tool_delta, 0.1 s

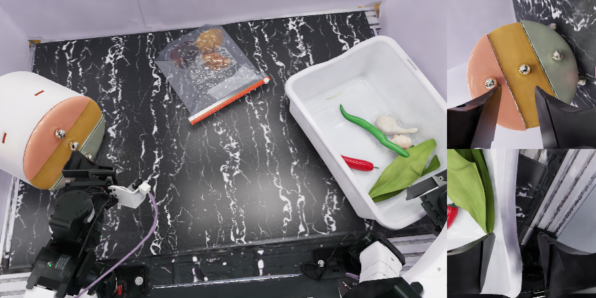R 446 711 116, 31 94 16, 44 0 -90, 64. L -323 657 210, -13 38 92, -12 91 -40, 51. Camera 825, -1 94 35, 100 1 0

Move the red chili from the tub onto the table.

R500500500500500500501 L500508503495500513501
